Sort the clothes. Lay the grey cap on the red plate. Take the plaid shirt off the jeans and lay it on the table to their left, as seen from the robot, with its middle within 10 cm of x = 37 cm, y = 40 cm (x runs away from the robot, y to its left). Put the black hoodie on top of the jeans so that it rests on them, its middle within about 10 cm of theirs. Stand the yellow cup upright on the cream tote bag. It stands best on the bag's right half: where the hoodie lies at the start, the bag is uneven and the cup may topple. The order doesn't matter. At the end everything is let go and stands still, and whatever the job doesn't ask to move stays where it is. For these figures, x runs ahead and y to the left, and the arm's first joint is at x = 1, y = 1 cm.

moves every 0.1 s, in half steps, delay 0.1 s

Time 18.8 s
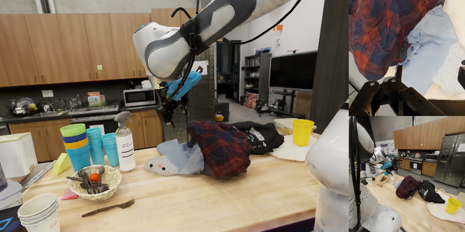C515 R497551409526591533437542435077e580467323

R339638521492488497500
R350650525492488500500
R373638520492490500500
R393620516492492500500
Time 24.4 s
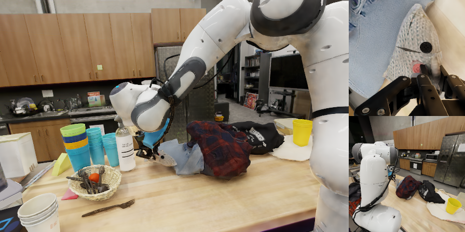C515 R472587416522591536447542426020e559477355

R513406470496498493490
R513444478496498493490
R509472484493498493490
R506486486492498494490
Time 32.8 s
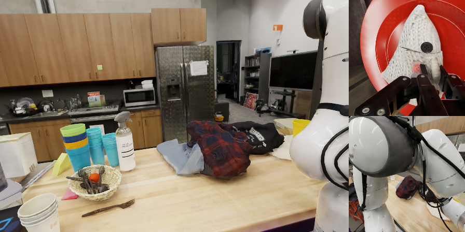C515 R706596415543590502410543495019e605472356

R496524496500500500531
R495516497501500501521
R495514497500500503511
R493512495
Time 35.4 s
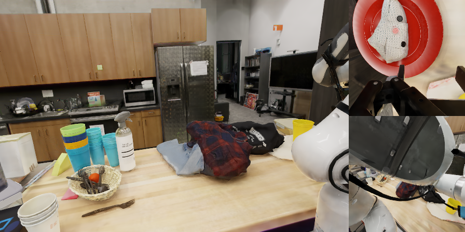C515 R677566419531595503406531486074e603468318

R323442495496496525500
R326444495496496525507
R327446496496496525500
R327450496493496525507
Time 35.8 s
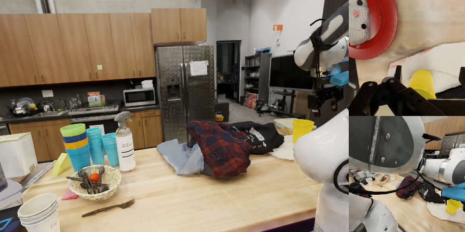C515 R650557422518598504404518480082e602470307

R329454495493496525500
R330458497492496524506
R333458500492498521500
R334462501492500512500
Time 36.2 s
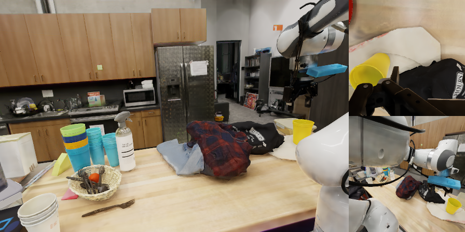C515 R619550424502600503404503473089e604471303

R336464503494504505500
R336470503493506501500
R336474503494508500500
R337480504493508498500
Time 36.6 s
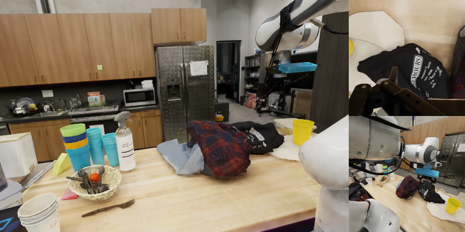C515 R592546425499600503404500471089e603471304

R338486508492508497500
R338494511492508497500
R338498517493510495500
R339500521493510495500
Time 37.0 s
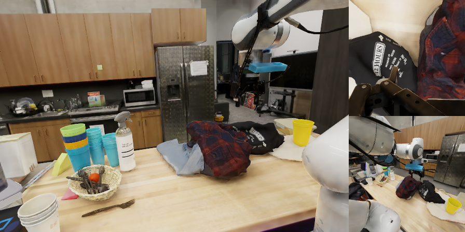C515 R569545425498600502404499471089e601470308

R342500524496510496500
R367500525496508496500
R390500524496508496500
R434498522497508497500
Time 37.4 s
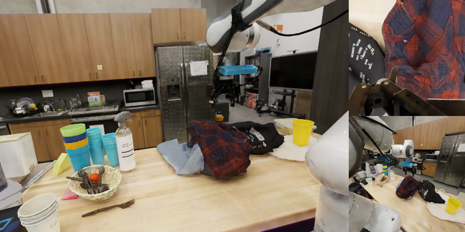C515 R545545427499600502404499471089e596467316

R468496518497510497500
R491494514497510497500
R498492510497508497500
R500492506499508499500
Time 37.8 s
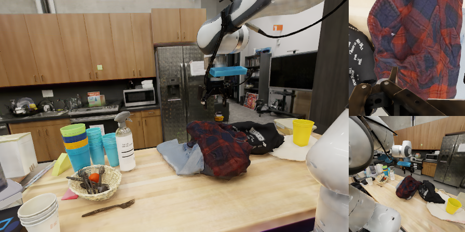C515 R539546429499600501404500471089e593466321

R501492504497508497500
R501494501496506498500
R503498500496504498500
hold
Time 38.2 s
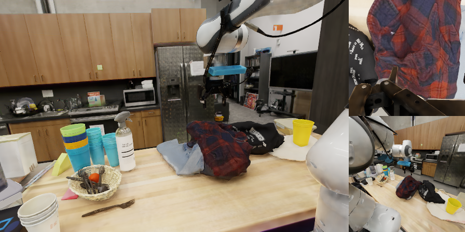C515 R539545429499600501403499474089e593466321

hold
hold
hold
hold
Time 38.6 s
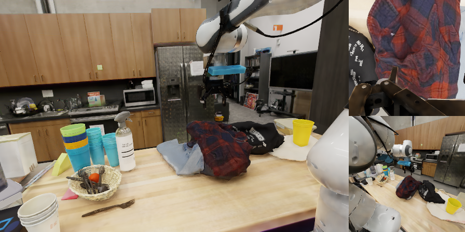C515 R539545429500600499403499475089e593466323

hold
R500526503
R497554505
R492584510
R489604512
R490600509
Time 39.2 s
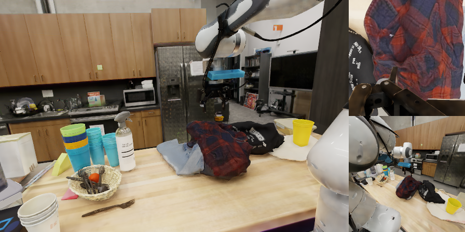C515 R538551430500600498403500475089e592466325

R493588507
R496572504
R497562503
R499560501505500503500
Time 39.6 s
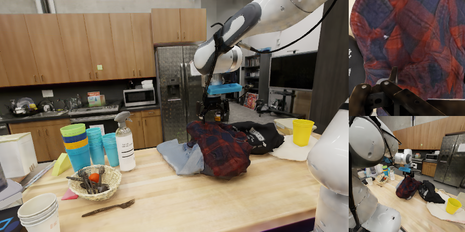C515 R537564431501600497403500475089e589466329

R497560500505500503500
R497562500
R499562499
R499546499504500502460
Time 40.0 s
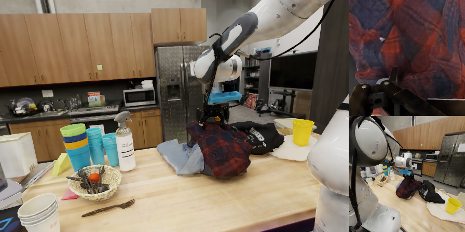C515 R537571431501600498403500475089e588466331

R502540496503500500460
R503538495503502500460
R503534495503502500460
R505534493501502501460
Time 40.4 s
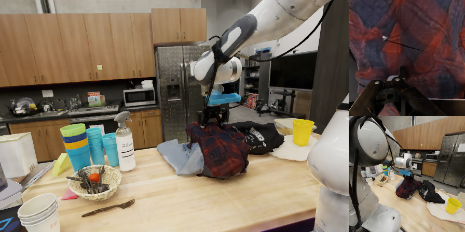C515 R536572432500600499403500474069e588466332

R507534493500502500460
R506534492500500500460
R506534492500500500460
R506534492
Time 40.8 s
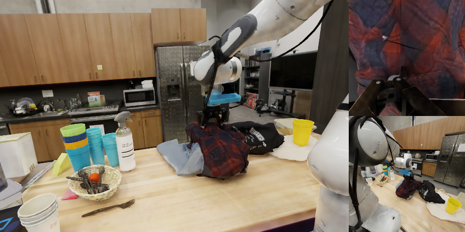C515 R536572432500600499403500474068e588466332

R507534493
R507534493
R507534493
R504516499
R503496506
R502478514
R500458521
R500436535
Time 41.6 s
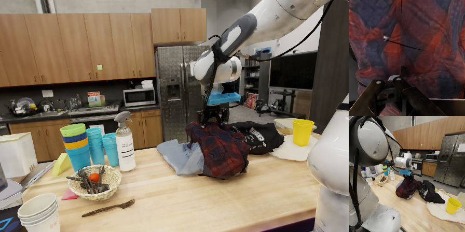C515 R536571432500600499403500475068e588466332

R497418548
R496406552
R494400554
R491392543
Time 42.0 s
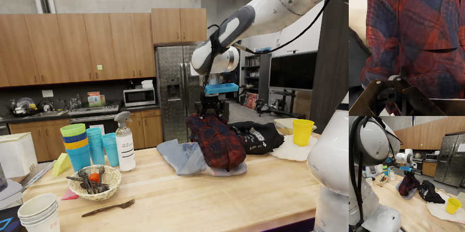C515 R535559438500600499403500476068e587466333

R487386536
R481378520
R476372506
R473384497
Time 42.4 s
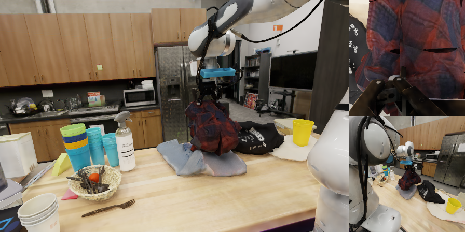C515 R533545440500600499403500476067e587466334

R472398493
R479432495
R486460496
R492480500
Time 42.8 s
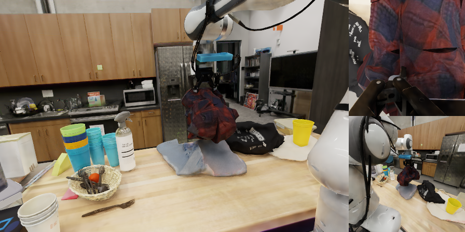C515 R530532439501600499403500474067e586466334

R494488503
R494488503
R494488503
R494488503
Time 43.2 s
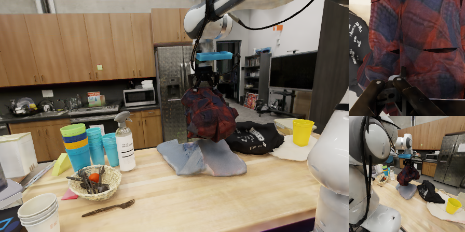C515 R530531439501600499403501474067e586466334

R496490501
R500494500
hold
hold
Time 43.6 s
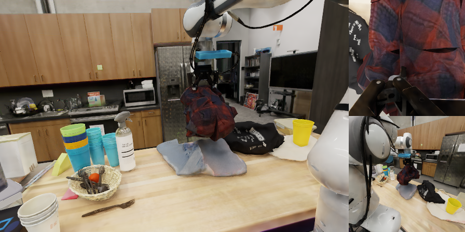C515 R529530440501600500403500474067e586466334

hold
hold
hold
hold
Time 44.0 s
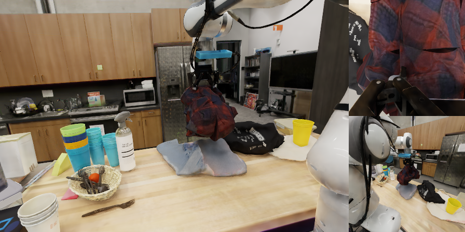C515 R530530440500600499403500475067e586466334

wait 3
R483502475
R467502452501496501490
R444504413503494500490
R428504381503492500490
R417504357503492500490
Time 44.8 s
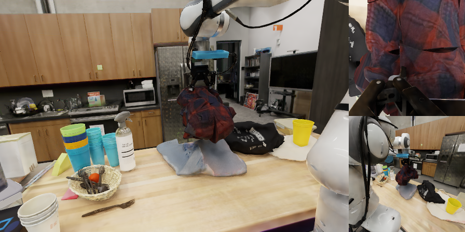C515 R523530434500600499404500472067e586466332

R416504347503492500490
R418504345503492500490
R422506350503492500490
R420510357503492500490
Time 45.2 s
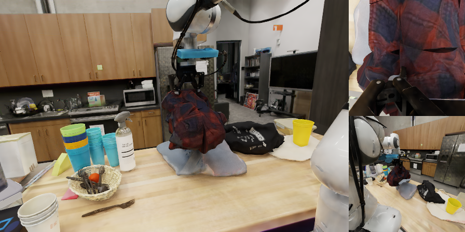C515 R506530409500600499406500465067e588466323

R417514362503490500490
R405524376503492500490
R394530388503492503490
R383546409503494503490
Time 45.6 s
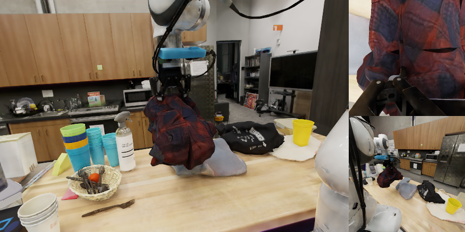C515 R493531390501600499409501460067e588466320

R372562424503494503490
R392592449
R414614470
R447628491
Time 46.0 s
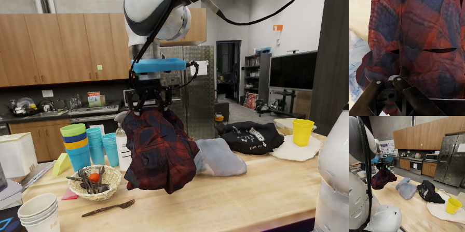C515 R475543376500600499410500456067e583467323

R471634504
R490620509
R498600507506500500490
R501584504507500502490
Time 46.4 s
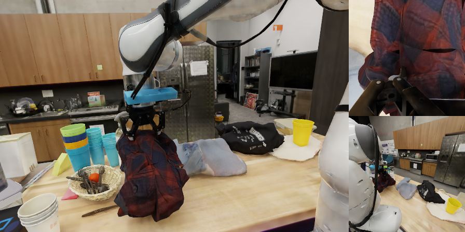C515 R471559376501600496410499456067e578467328

R500576503508500500490
R501576504508500500490
R501578501508500500490
R501578501507500502490
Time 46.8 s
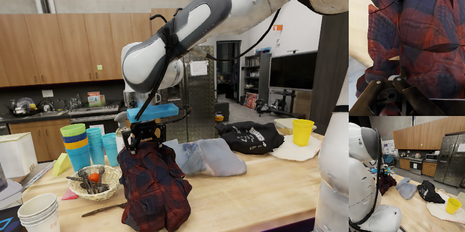C515 R471570376501600497410499456067e575467331

R503580500507500502490
R503560500507500502514
R506540500507500499512
R510530499506500497512
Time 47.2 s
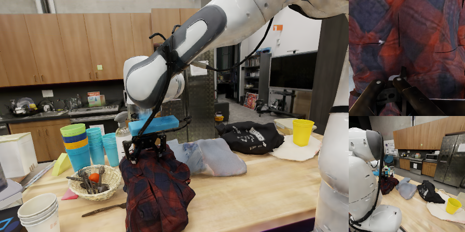C515 R470578377499600497410498456074e573468333

R510526499506500497500
R507522499507500499500
R507520499507500499500
R507516496
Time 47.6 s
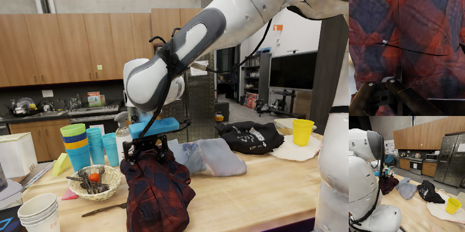C515 R471580377500600499410499456079e572468334

R506510497
R503504500
hold
hold
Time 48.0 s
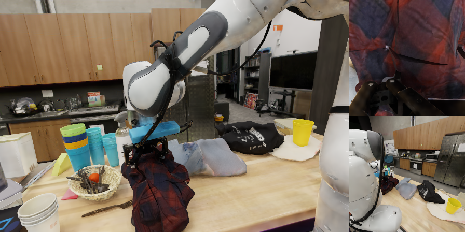C515 R471582376500600500410500456079e572468333

hold
hold
hold
hold
